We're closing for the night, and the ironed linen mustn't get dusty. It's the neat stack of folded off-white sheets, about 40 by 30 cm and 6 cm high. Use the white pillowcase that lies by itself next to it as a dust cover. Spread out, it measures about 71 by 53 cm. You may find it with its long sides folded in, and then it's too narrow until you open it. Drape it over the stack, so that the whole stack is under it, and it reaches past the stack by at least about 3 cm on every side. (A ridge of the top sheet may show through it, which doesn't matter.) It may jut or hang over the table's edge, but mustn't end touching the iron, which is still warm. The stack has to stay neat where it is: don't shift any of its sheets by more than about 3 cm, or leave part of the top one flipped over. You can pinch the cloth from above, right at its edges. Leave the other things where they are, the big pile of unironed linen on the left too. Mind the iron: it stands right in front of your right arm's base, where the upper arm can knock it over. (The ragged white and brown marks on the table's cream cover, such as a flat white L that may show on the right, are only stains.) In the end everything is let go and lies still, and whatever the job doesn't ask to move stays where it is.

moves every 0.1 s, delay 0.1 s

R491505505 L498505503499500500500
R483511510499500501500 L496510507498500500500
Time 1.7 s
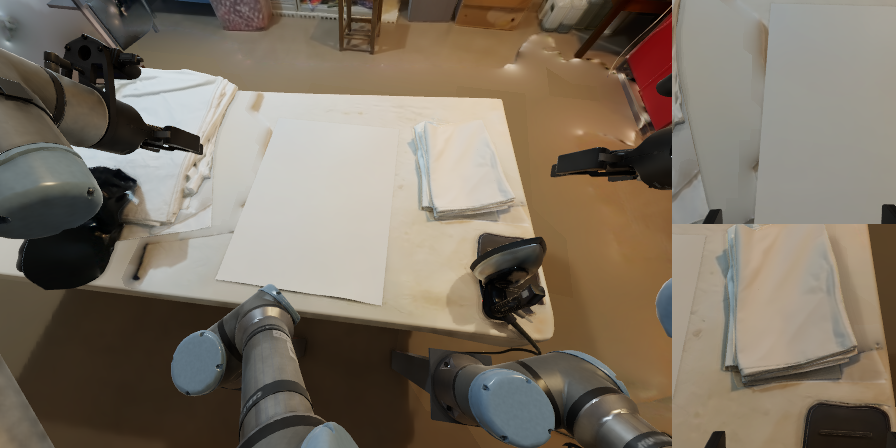C566 R599593311504588547599502487088 L421594333507588547599499487088

R469520518498501501493 L492520512496501500492
R458528525497501501493 L489528517494501500492
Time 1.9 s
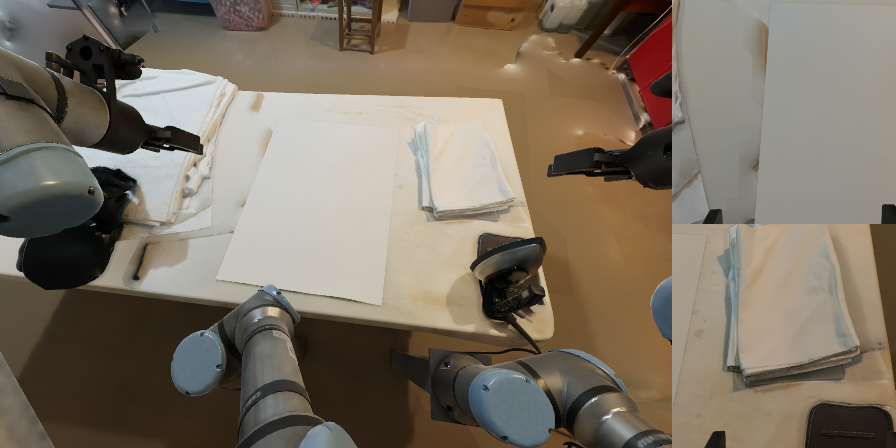C566 R597594312504588547599502487088 L420595334507588546599499487088

R445540534495501502485 L486540523492502500485
R434550541494501502485 L484549527491502500485
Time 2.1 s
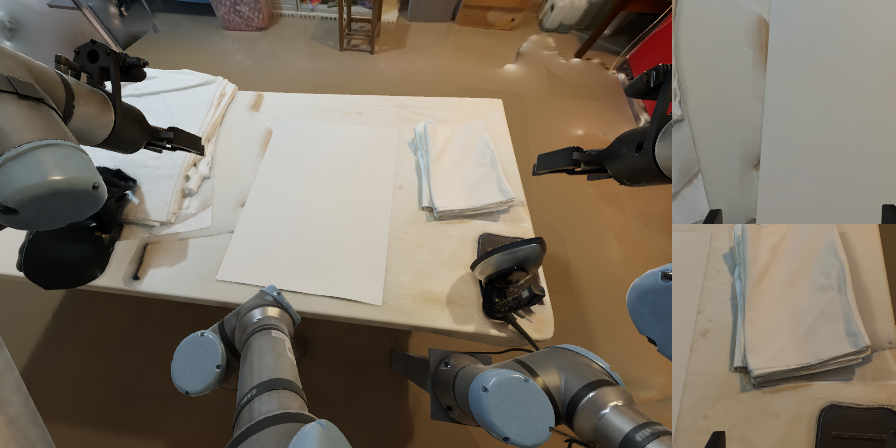C566 R593597315504589546599503487085 L419598336507589544599499486086

R428559546493501502483 L483559531489502500480
R425566548493502502484 L483566533489502500485
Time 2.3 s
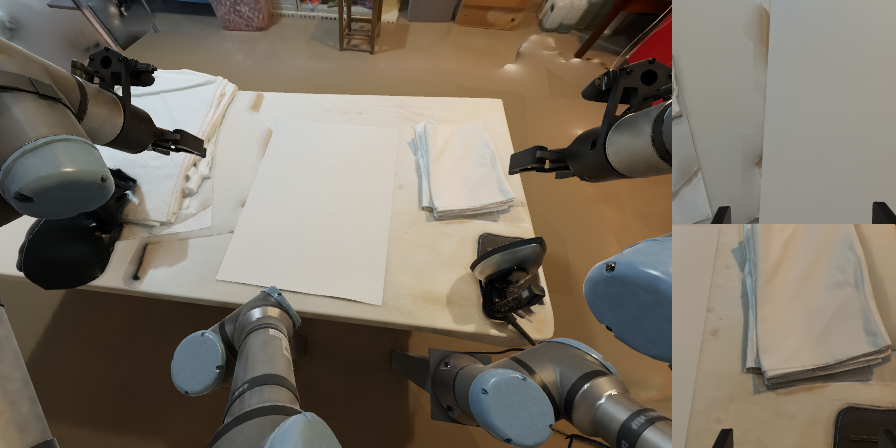C566 R585603320503590544599503486077 L417603339508591541599498485079

R427572549493502503483 L484572535488502500480
R429577549493502503484 L486576536488502500484
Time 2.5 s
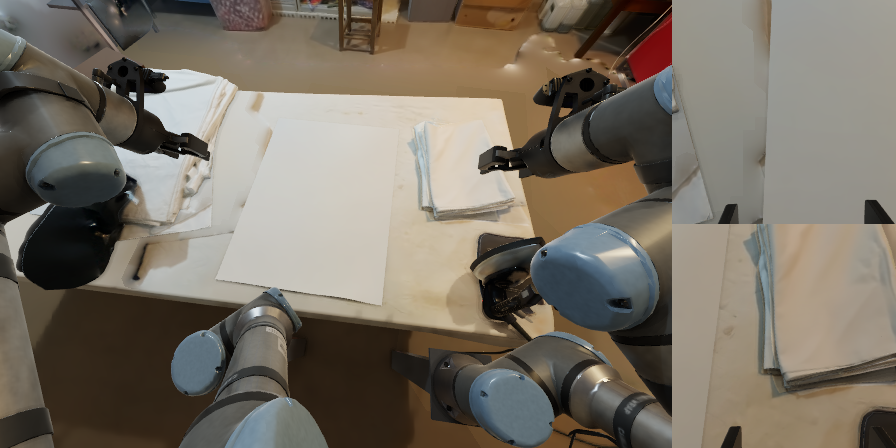C566 R576610326503591541599504485069 L415611343508593537599497485071

R433581549493502503483 L488581536487502500480
R437585549492502503484 L490584537487503500484
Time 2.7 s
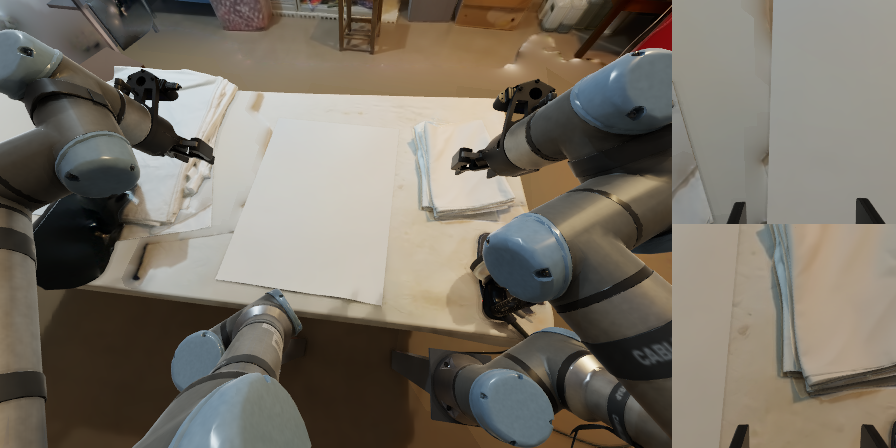C566 R568619332502592538599505484062 L413620347508594532599497484063

R442589548492502503482 L493589537487503499479
R447593548492502503484 L496592537487503499484
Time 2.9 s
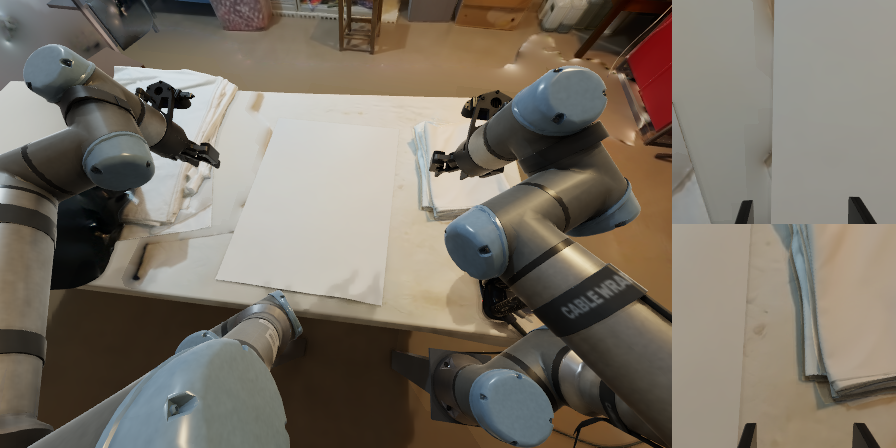C566 R560629338501593536598505483054 L412629352509596527598496483055

R453597547492502502486 L499596536488502501483
R459600546492501501487 L502599536488502502487
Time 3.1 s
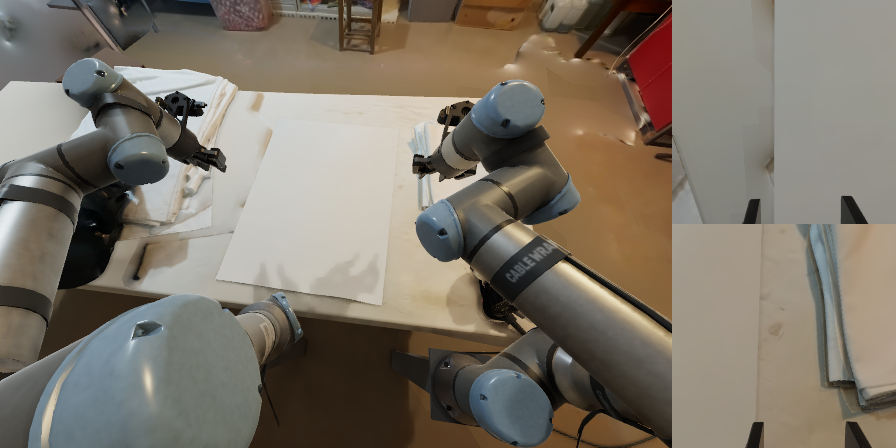C566 R554640344500595532598506482045 L411640356509597521598494482047

R466603544491501499495 L504602536490501505492
R471604543492500497500 L505605535491501506500
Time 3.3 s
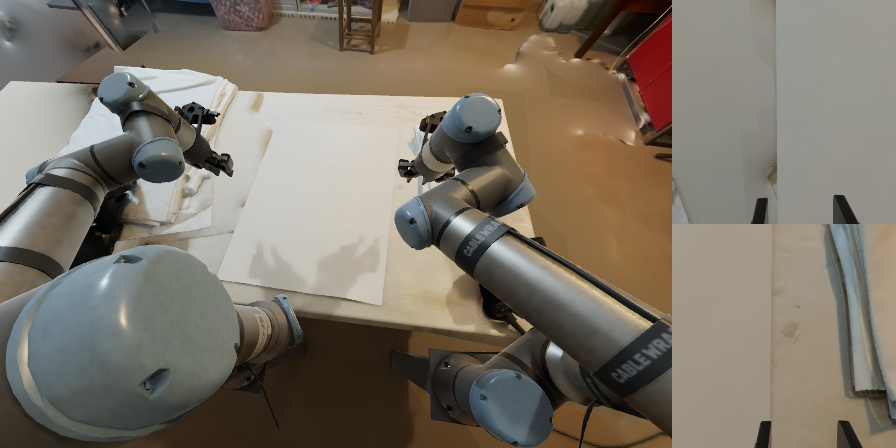C566 R549652350500596529598506481039 L411652361509598516598494482040

R478591536493500496500 L505592530494501506500
R484578529494500496500 L505578525495500506500
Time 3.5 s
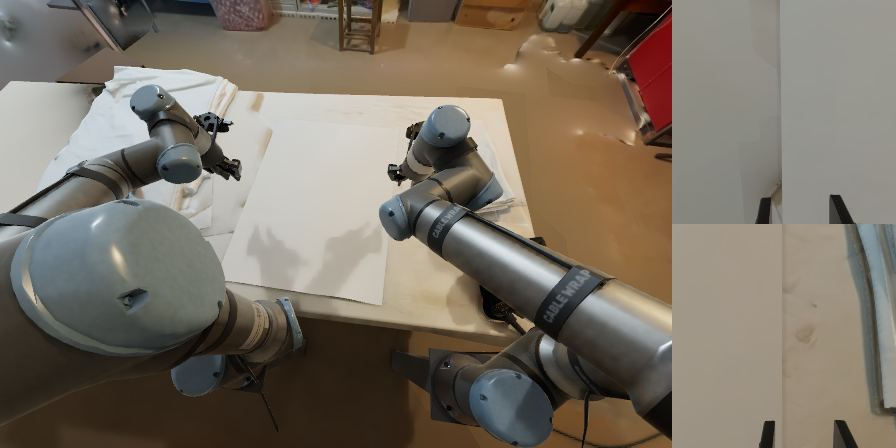C566 R545664355501597525598504481036 L412664365507599512598496481036

R490560522495500497500 L504560518497500504500
R493547516496500498500 L504547514497500504500
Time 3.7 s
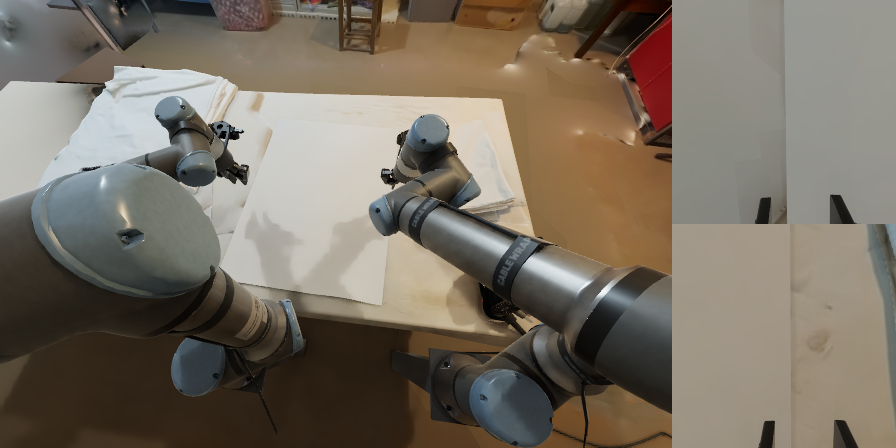C566 R543674359503597523598502481036 L412674369504599510598498481037

R496531511 L503532509
R498519507 L502520506
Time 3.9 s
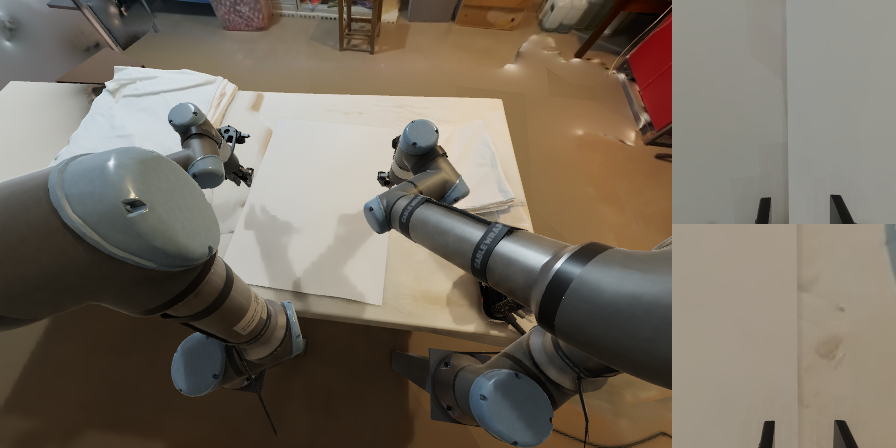C566 R542680361504598521598501481036 L413680370503600509598499481037

R499510504 L501511504
R499505502 L500505503
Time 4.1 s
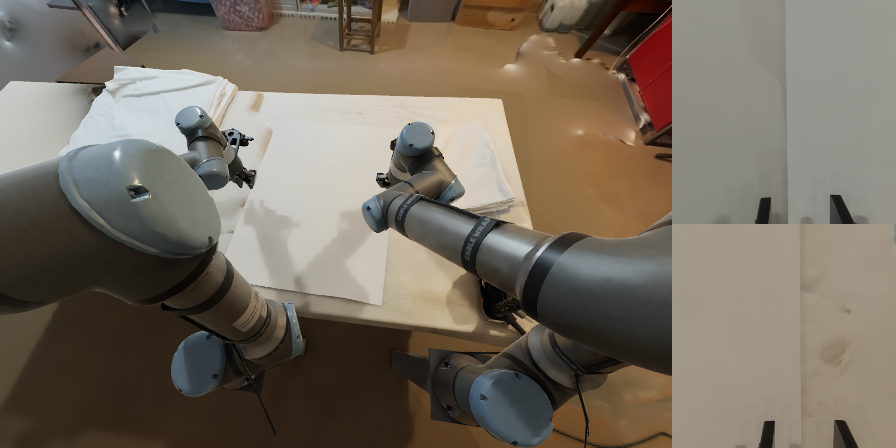C566 R542683362504598520598500481036 L413683371502600508598500481037

R499502502 L499502502
hold
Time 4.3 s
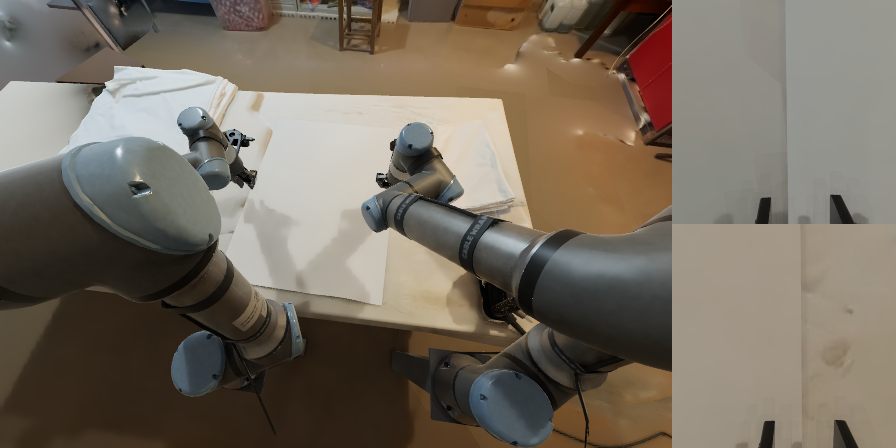C566 R542684362504598520598500481036 L413684371501600508598500481037

hold
hold
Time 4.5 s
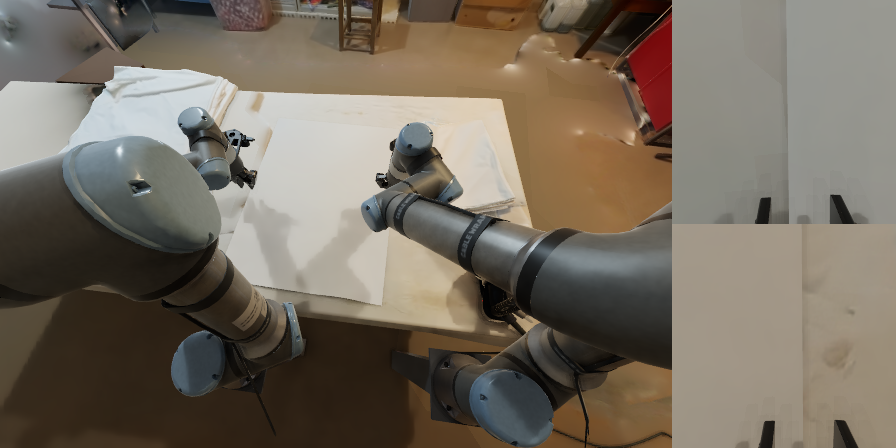C566 R542684362504598520598500481036 L413684371501600508598500481037

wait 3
R500502499 L500502500
R499505499 L500505500
R499509499 L500510500501500499500
R498514498501500499500 L500515500
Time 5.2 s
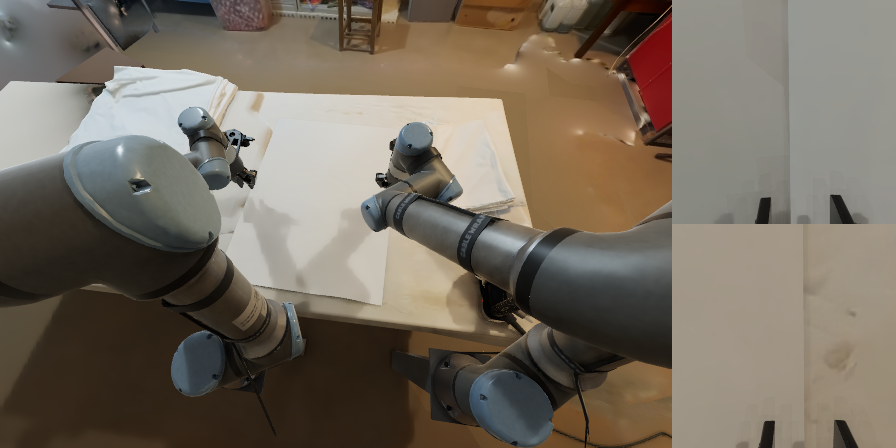C566 R541684363504598520598500481036 L413684372501600508598500481037

R498518498 L500518500
R498519499 L500520500
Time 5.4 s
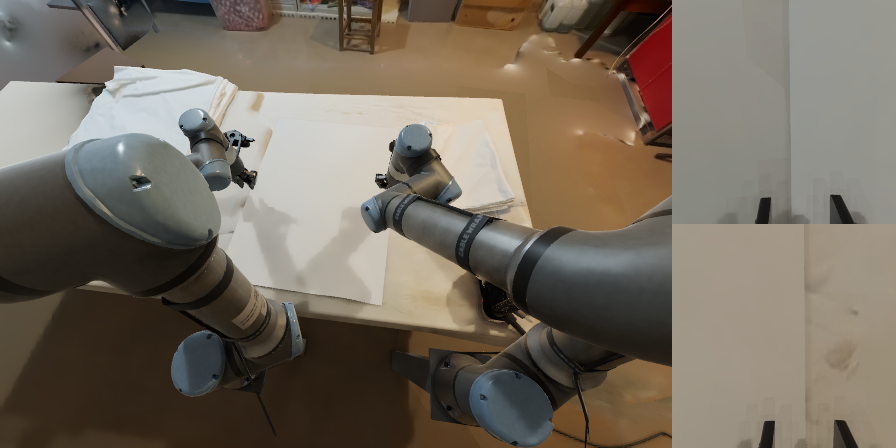C566 R541686363504598520598500481036 L413686372501600509598500481037

R499518499 L501519499
R499517499 L501517499
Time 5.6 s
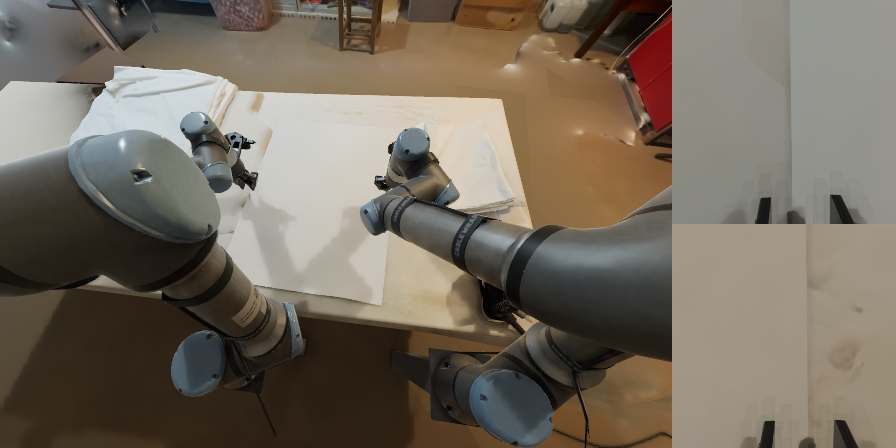C566 R541688362504598521598500481036 L413688372502600509598500481037

R500514499 L501514499
R500511499 L501512499
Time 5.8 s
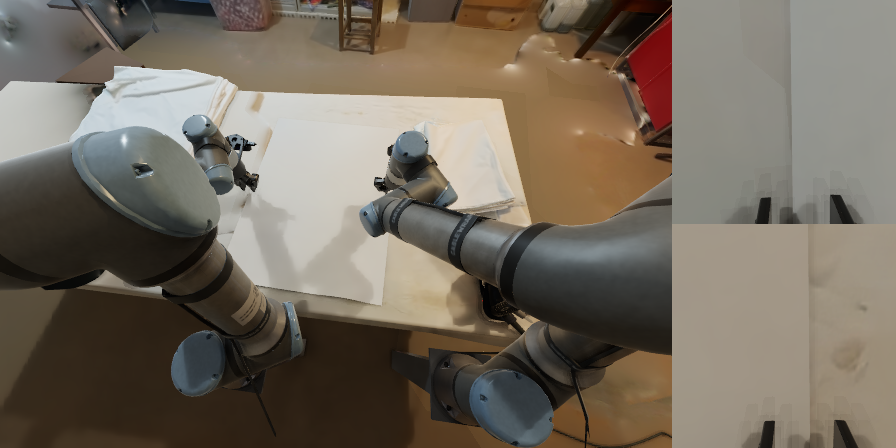C566 R541690362504598521598500481036 L413690372502600509598500481037

R500509499 L501509499
R500507499 L501507499
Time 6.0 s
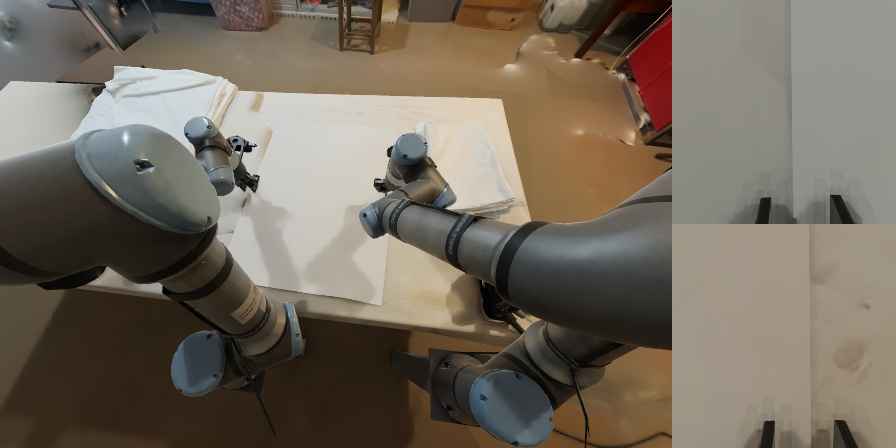C566 R541691362504598521598500481036 L413691372502600509598500481037

R500505499 L501505498
R500503499 L501503498
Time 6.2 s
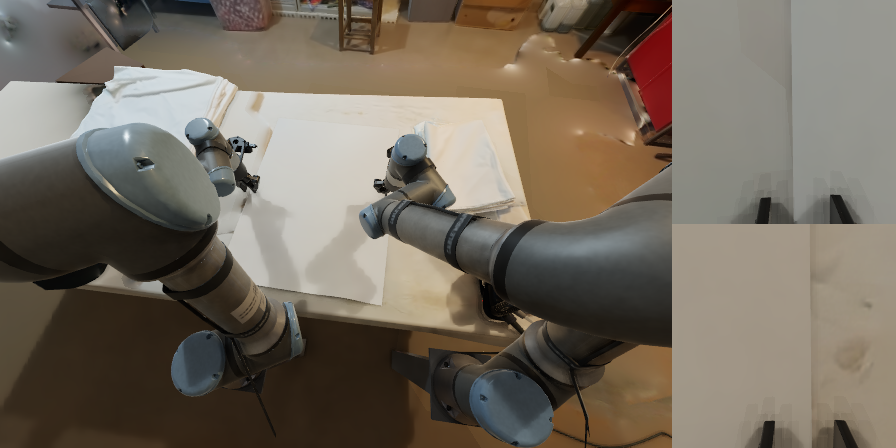C566 R541692362504598521598500481036 L413692372502600509598500481037

R500502499 L501502498
L501502498
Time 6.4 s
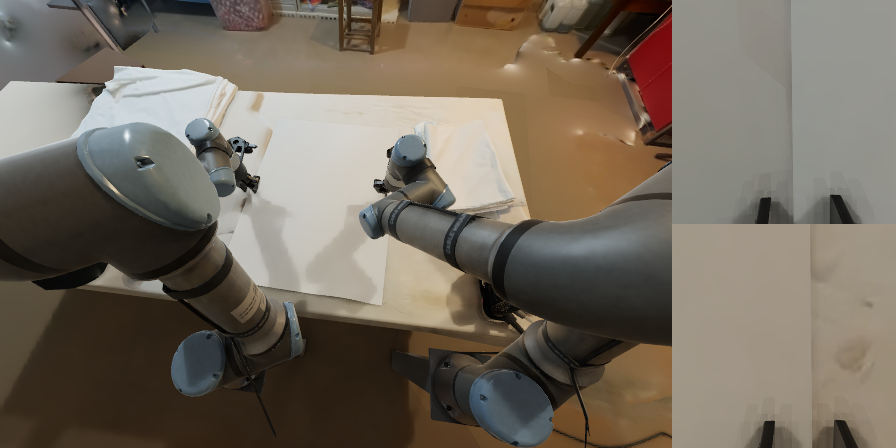C566 R541692362504598521598500481036 L413693372502600509598500481037

hold
R500502499499501500500 L500502499
R500503500 L500503499499501500500
R500503500 L500503500
R500504500 L500504500
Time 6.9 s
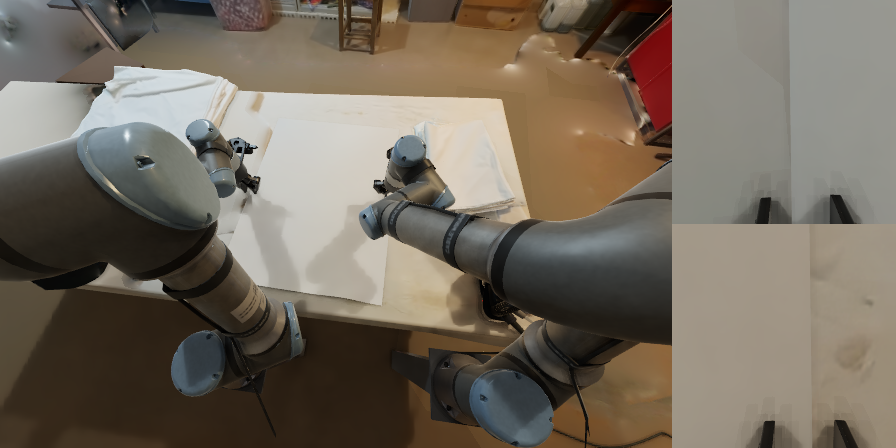C566 R541692362505598521598499481036 L413693372502600509598500481037

R500503500 L500503500
R500502500 L500502500
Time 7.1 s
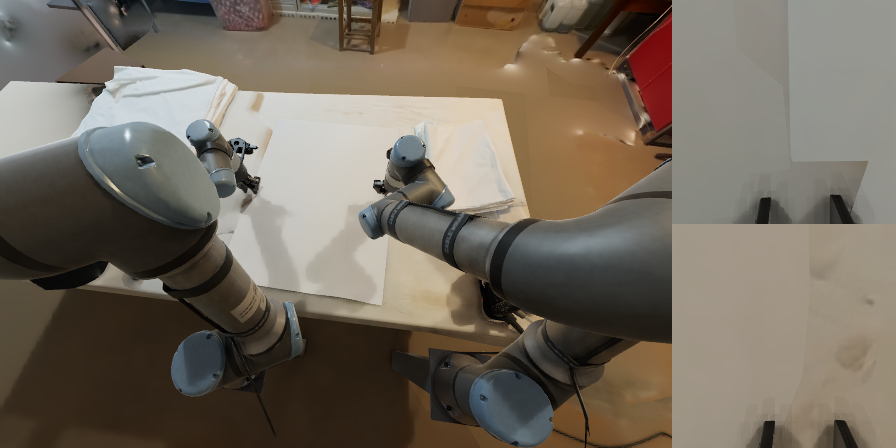C566 R541693362505598520598499480036 L413693372502600509598500481037

hold
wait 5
R501499499500500501464 L500499500499500500464
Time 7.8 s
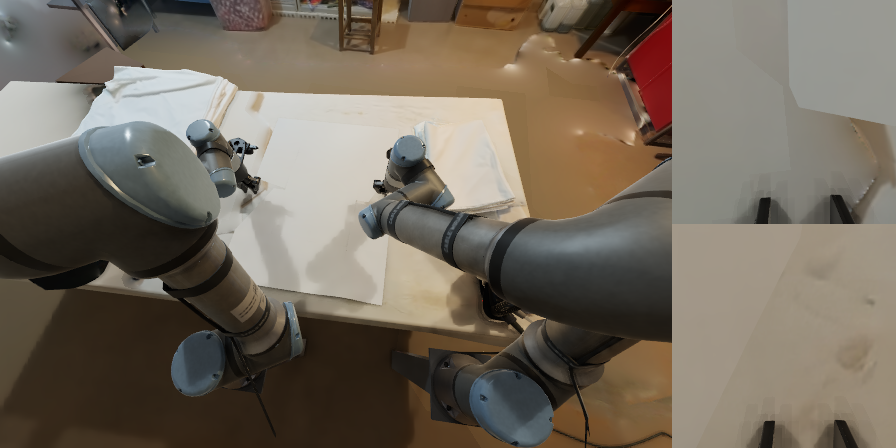C566 R541693362505598520598499480036 L413693372502600509598500480037

R501498499500500501464 L500497500499500500464
R501498499500500501464 L500497500499500500464
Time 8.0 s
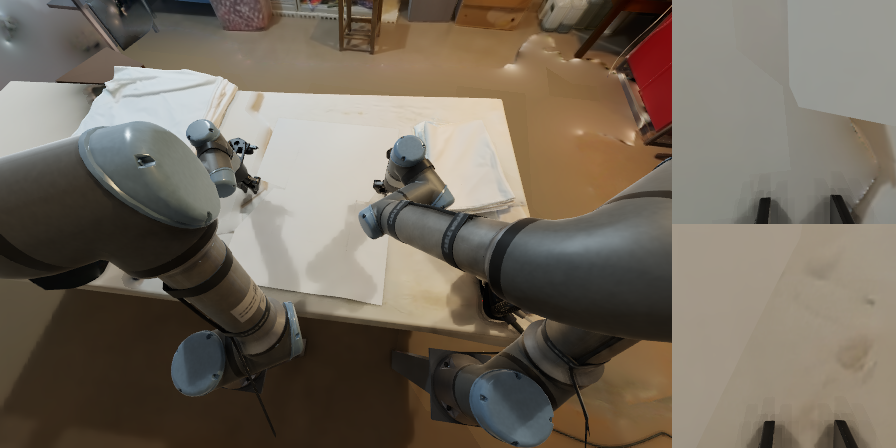C566 R541693362505598520598500480036 L413693372502600509598500480037

R501498499 L500497500
R502496498499500500478 L499495499500500500470
